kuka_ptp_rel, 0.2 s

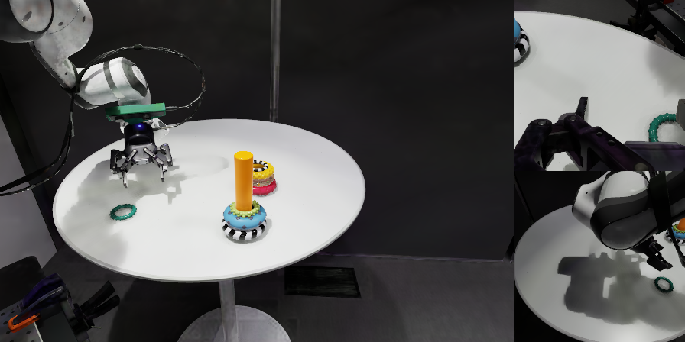R joints 28 46 11 -86 -28 77 -16, 451 194 77, -37 -75 -54, -90 44 1, 84. Camera 186 -479 482, 61 63 -49, 72 -70 -1

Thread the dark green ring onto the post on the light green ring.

PTP_REL {A1 2.19, A2 2.72, A3 0.62, A4 2.63, A5 2.59, A6 -0.86, A7 3.02}
GRIP(85.0)
